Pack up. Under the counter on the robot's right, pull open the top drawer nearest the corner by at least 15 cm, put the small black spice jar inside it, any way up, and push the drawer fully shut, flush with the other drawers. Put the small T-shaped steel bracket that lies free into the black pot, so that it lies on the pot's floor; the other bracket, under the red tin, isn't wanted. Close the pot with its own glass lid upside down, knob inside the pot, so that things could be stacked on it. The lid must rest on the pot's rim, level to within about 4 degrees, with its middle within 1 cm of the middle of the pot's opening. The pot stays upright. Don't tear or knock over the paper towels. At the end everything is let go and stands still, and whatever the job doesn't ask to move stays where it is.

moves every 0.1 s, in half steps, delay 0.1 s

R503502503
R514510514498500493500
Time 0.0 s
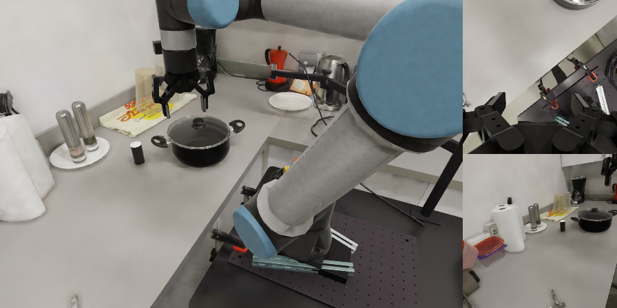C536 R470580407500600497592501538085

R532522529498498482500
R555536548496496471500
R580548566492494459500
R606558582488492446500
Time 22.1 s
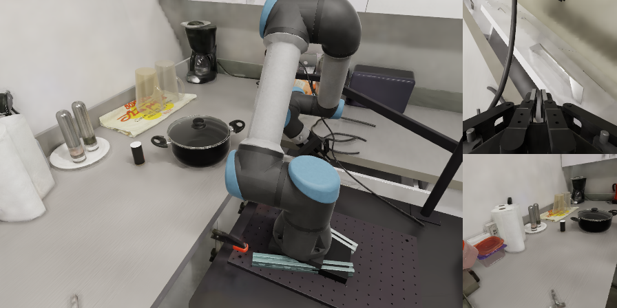C536 R594668476571570501431571487007

R477512532529536502495
R480512527525532501495
R479514528529534502494
R478514530529538502500
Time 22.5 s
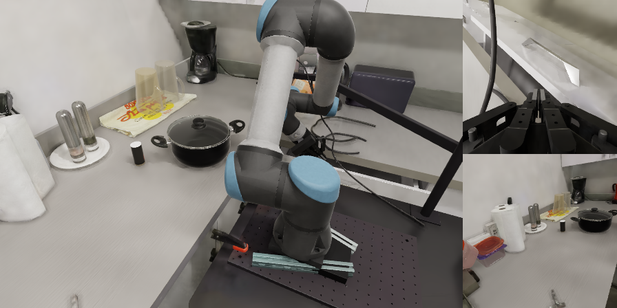C536 R592668481571570500430571506002

R481514527526534503500
R480514531526536503500
R479514533529538502499
R481514529525534503499
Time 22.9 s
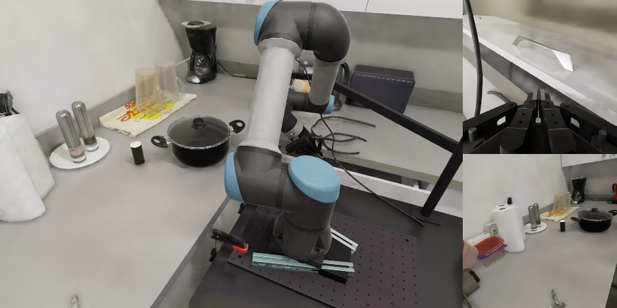C536 R590668485570571498432568526002

R478516530527534502499
R478518530527536502499
R480518525523530502499
R483528522516522502499
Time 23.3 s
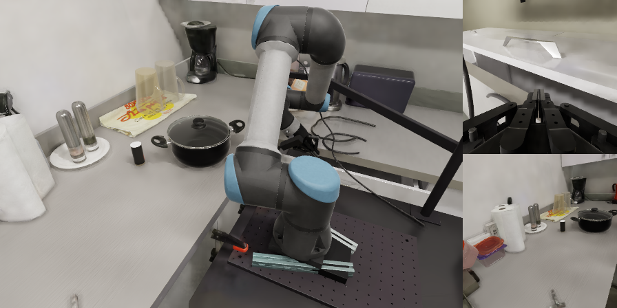C536 R588669489569572497436564544002

R487536519510514502499
R488546515506508502499
R490544511
R489548507
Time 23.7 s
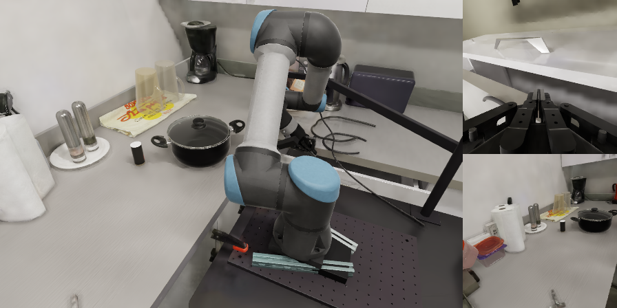C536 R586671492569572496440560552002

R486550503497502503499
R487550501494500504499
R483542487491500507499
R482532474486500510499
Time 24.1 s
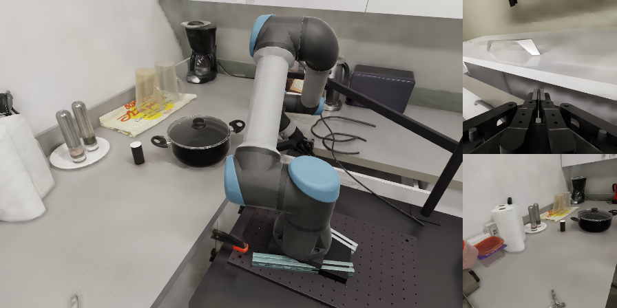C536 R585675493569573496440560553002

R480524463482500513499
R480518463482500513499
R479516458482500513499
R479516454482500515499
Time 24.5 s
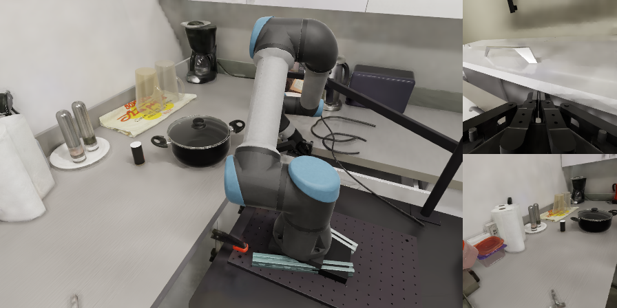C536 R583677490566575493437560549002

R478516451479500516499
R481514454482500513499
R481512454480500514499
R481510453480500514499
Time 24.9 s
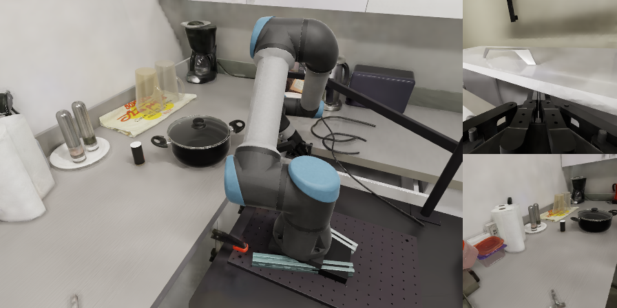C536 R581678486562578488434560545002

R480510450480500514499
R482508455482500513499
R481508454481500512499
R481508454480500514499
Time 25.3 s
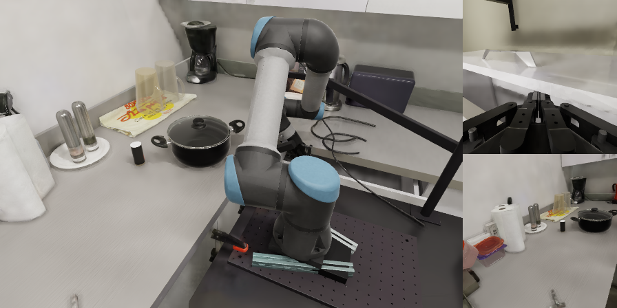C536 R578678481558580482431559541002

R479508452480500514499
R484508458482500513499
R487498472486500510499
R492486488492500505499
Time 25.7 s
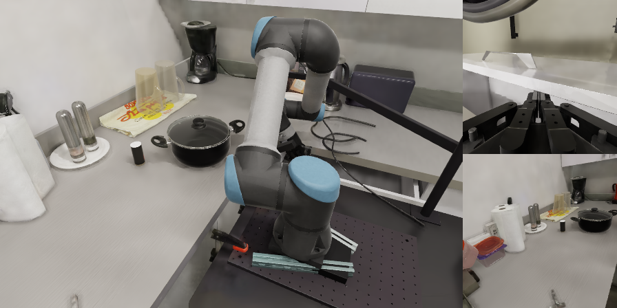C536 R576678477554581477428559537002

R494478500494500504499
R495468509497502503514
R494460515497502501507
R494458517499500502507
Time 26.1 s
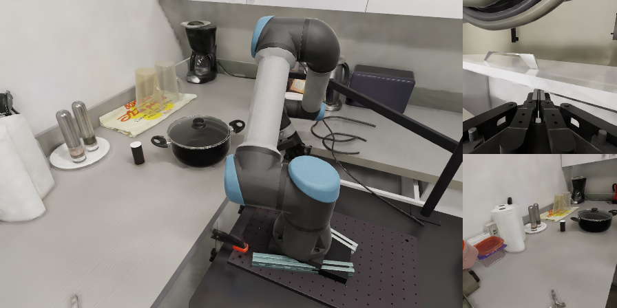C536 R576676476553581475427558535002

R493454514500500500538
R493452512500500500526
R492452510500500500530
R493450508500500500540
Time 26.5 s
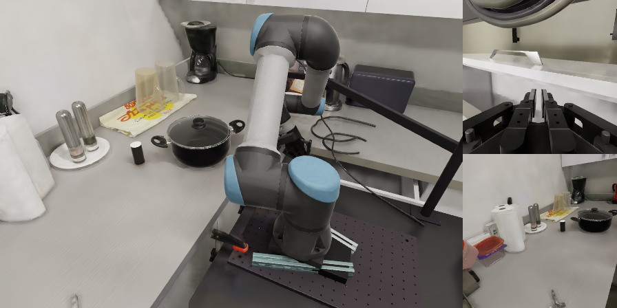C536 R575671477552581474426558534016

R492450505500500500540
R492450505500500500533
R494462504500500500531
R496474505500502500522
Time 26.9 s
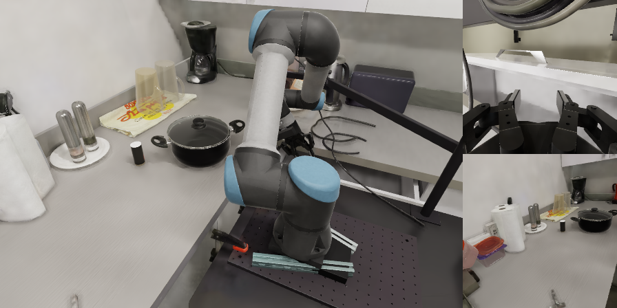C536 R574666478552581474426558534054

R497484503500502500509
R499490504
R499494504
R499494502
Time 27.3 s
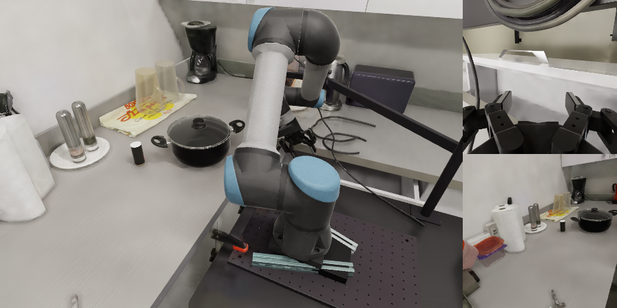C536 R574664478552581474427559534070

R499496502
hold
hold
hold
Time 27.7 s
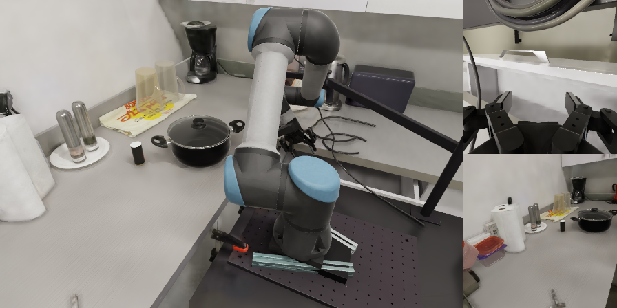C536 R574663478552581474427559535070

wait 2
R499498504503498499500
R497492514507492494500
R495480530514484486500
R489464552522476474500
R482442572531468462500
R471418590541462453500
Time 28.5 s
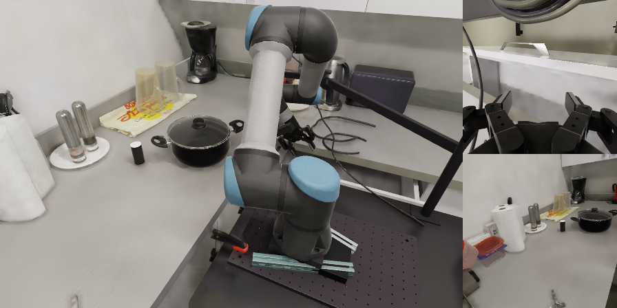C536 R573661482558579481428560534070

R454390600551458444500
R435362606559456439500
R413332602567458433500
R389306587574464432500
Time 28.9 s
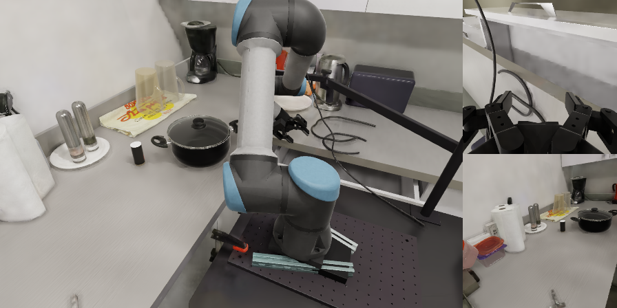C536 R568649494575566507436568535070

R368286562582472434500
R350274530586480440500
R381326509567488457500
R374326479569494464500
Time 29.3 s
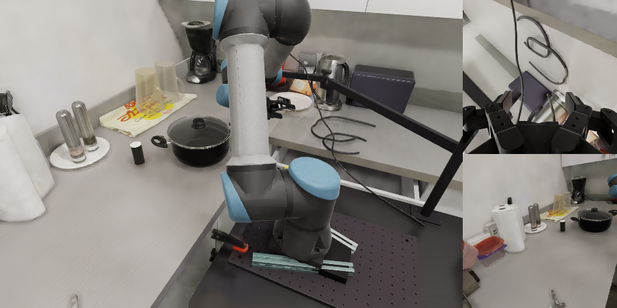C536 R554624504586536536450570550070

R369332449572500471500
R359330420579506478500
R355336391581512488500
R359354367579516499500
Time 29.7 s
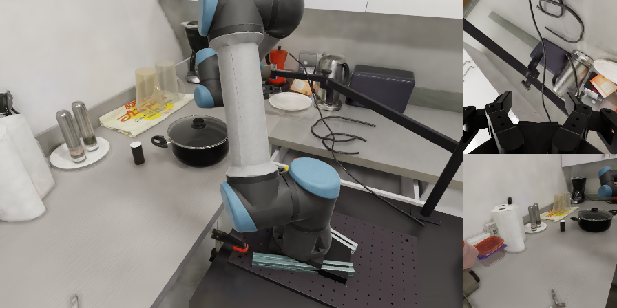C536 R538603500589511544458558570070

R369380351573520510500
R382408346565520520500
R397434351555520525500
R410458362545518529500
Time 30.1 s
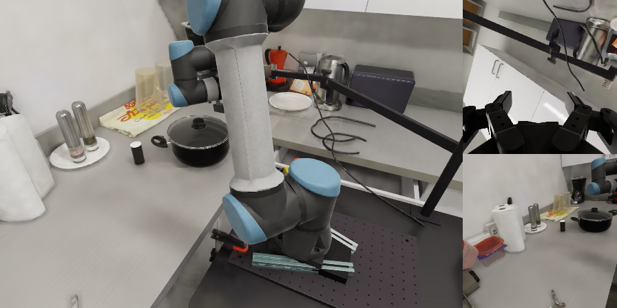C536 R521586484592499540463532587070

R427476379536514530500
R442488402526510527500
R459496427518508521500
R474500454512504515500
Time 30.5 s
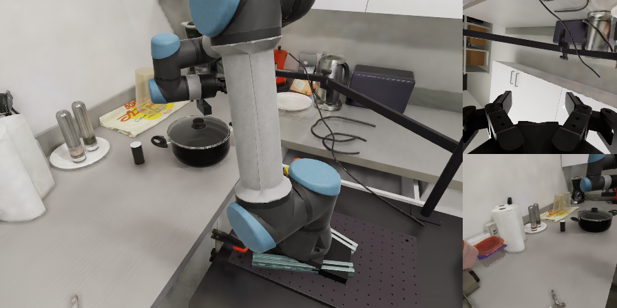C536 R512582469594504534466513593070

R486502474505504508500
R493504485
R498504493
R500504496
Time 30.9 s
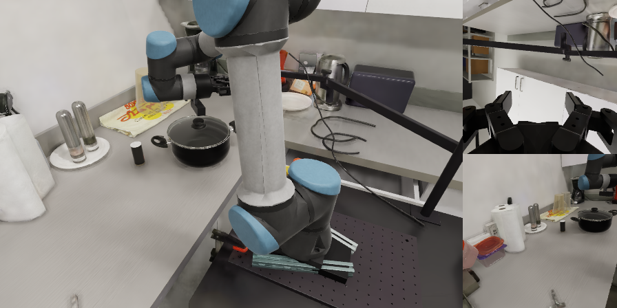C536 R509582465594507533467508594070

R501504496
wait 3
R498502499
R495508496500506504500
R489520490503512510500
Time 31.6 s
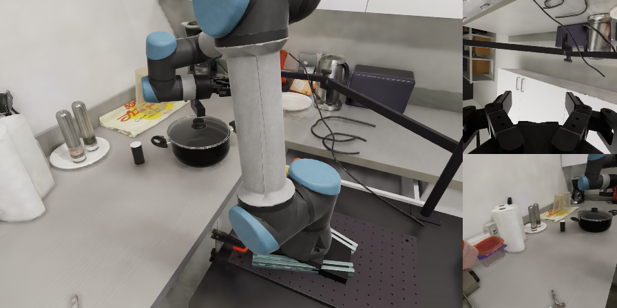C536 R509582464594508532467508594070

R481536482502522518500
R468556477503530527500
R452578474501538537500
R431600474499542549500
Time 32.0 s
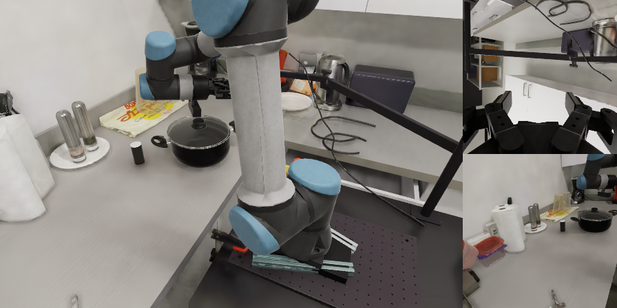C536 R508585462596514525475504597070

R407622476497544561500
R377640482493544572500
R345654492490540584500
R311662503489532594500
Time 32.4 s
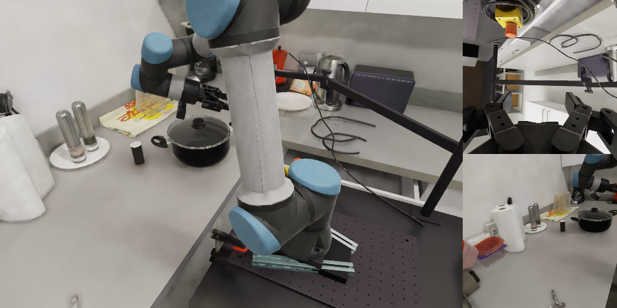C536 R498598458593536507492501600070

R280660517487524604500
R320622519489514581500
R302612529490506586500
R283598539491500588500
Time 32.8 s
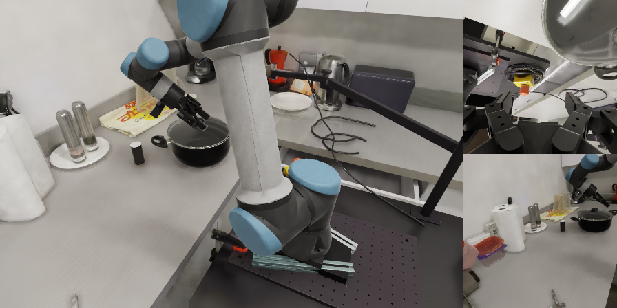C536 R476616459572569494503504600070

R256588548492492597500
R302566540495492577500
R292552544496486580500
R292534544499480578500
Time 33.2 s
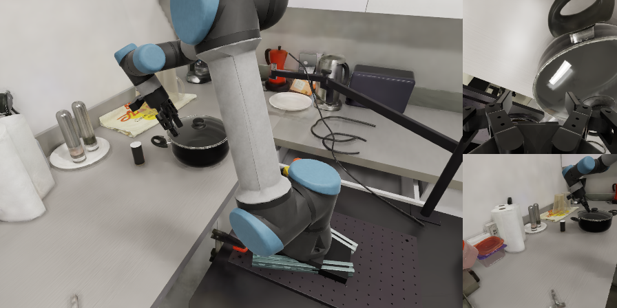C536 R450625463542590493500508600070

R283522545502476582500
R287508545502474580500
R306498539503474572500
R341492531504476559500
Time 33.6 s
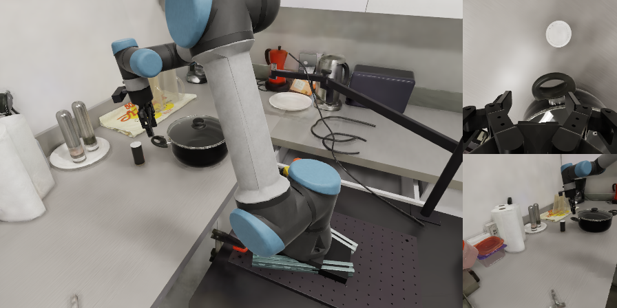C536 R425628468510599496489506599070

R383494523504482542500
R424498515503488527500
R456504509501492515500
R478508507500496506500
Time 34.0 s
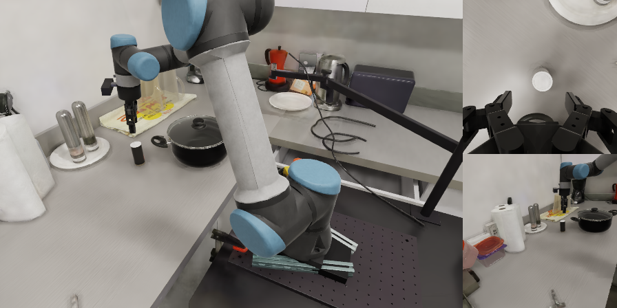C536 R409626471490599498480500598070

R490510505
R495512502
R497512503
R499512502
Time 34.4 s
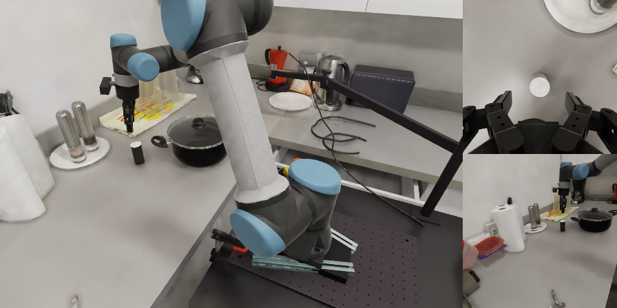C536 R407625471488599498479500598070

R499510502
R500506500
hold
hold
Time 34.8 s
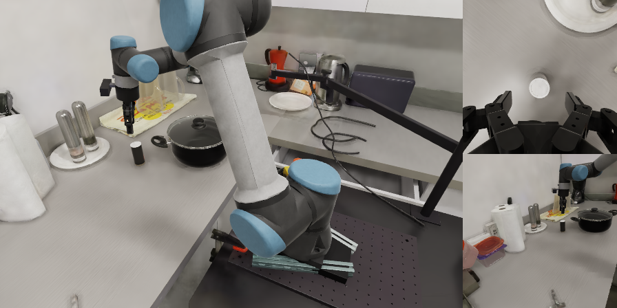C536 R407627472488599497479500598070

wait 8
R501540503
R503620503
R506662502
R506648502
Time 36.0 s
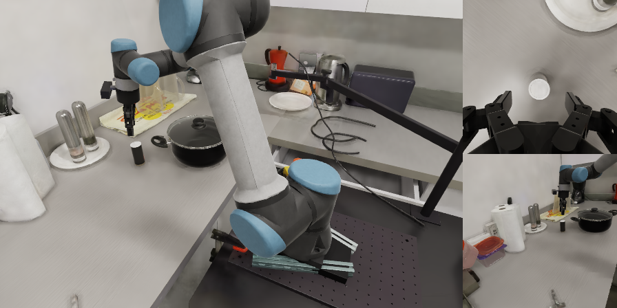C536 R407631472488599497479500598070

R506610500
R506566500
R506538502
R506522502
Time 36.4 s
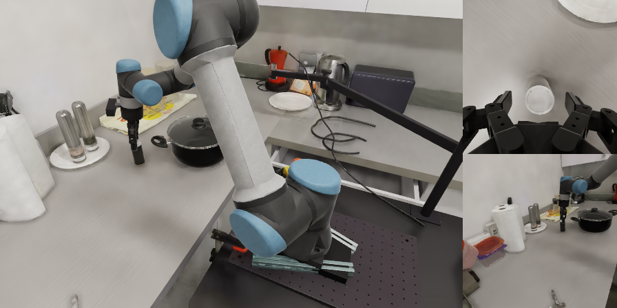C536 R407645472488599498479500598070

R504514501
R504506501
hold
hold
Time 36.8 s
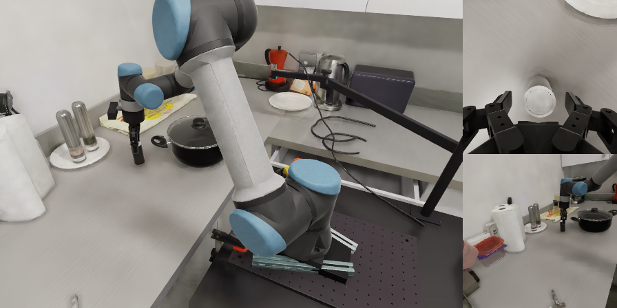C536 R408648472488599497479500598070

R499496502
R498496499
R498494499
R497494501
R497494501
R497496501
R497496501
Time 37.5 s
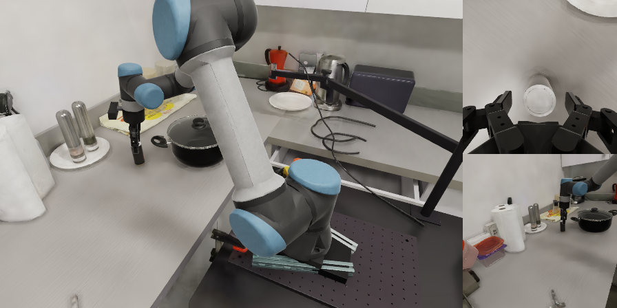C536 R408648472489599497479501598070

R498496499
hold
R498498499502500501460
R498498499502500501460
R498498499502500501460
hold
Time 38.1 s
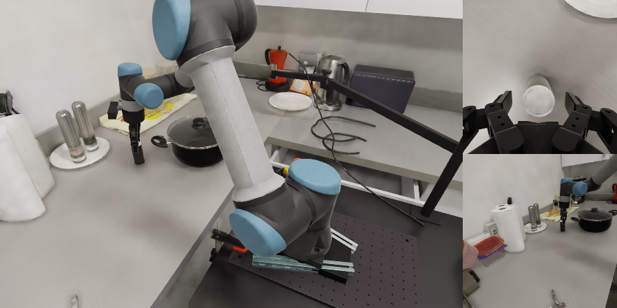C536 R408648472488599497479500598063

R501498498500500500460
R501498498500500500460
R501498498500500500462
R501498498500500500462
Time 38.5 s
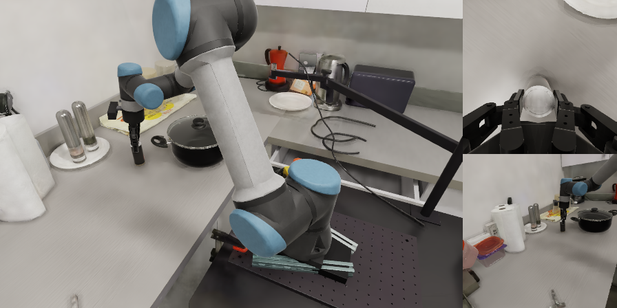C536 R408648472488599498479500598038

R500498500500500500462
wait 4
R499486502
R499474502
R499464502
R499464502
R499460502
